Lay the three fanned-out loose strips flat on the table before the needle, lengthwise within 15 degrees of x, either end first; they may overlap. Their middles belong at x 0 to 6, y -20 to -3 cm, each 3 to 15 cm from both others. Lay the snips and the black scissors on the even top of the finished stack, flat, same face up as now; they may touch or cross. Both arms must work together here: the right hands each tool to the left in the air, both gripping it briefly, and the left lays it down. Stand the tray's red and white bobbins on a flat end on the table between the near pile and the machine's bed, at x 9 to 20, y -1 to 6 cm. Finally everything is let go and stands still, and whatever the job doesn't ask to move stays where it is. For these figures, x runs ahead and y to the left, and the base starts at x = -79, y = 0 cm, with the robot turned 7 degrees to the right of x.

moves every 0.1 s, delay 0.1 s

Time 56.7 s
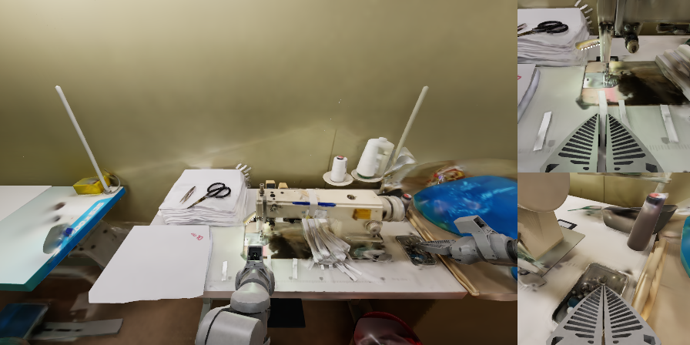C532 R649661378466572561588501548000e615579268 L495659354498568574600499503010e460606221 E500533

L488510502500496499500e490502501
L493510500e482504503
L494507502
L497503502
L498500502
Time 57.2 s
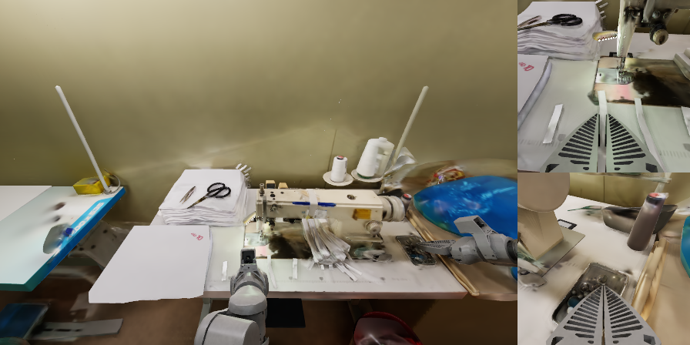C532 R649661377466572561588501548000e615579268 L492664353496568573600499506010e459606221 E500533

L499498502
L499498502
L499498502
L499498502
L499498502
L499498501
hold
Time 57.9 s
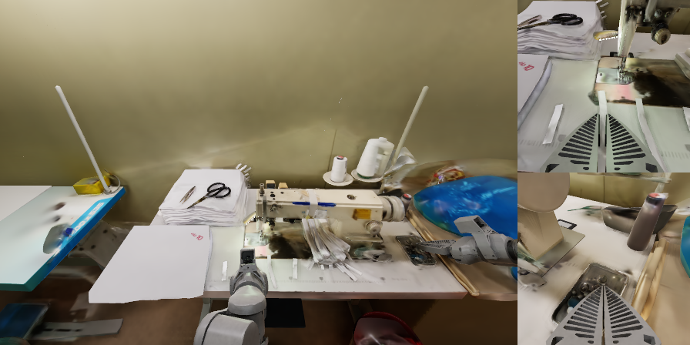C532 R649661378466572561588501548000e615578268 L492664354496568573600499507010e458606221 E500533

hold
hold
hold
R500496500 L500500500500500500514
R500492500 L500500500500500500513
R502488496501500500519 L500500500500500500508
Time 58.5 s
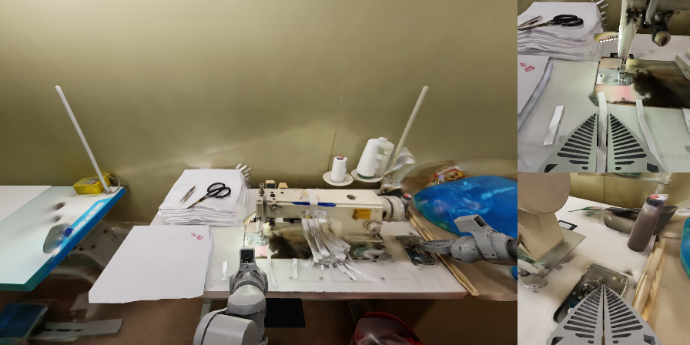C532 R648659378465572560587502548000e616578267 L491663354496568574600499507021e458606221 E500533

R504486493501500500519
R504493490499500499523 L500494497e491502503
R504495492499500499513 L501488495e490502503
R502498495500500500507 L498479492
R501499498 L495473489
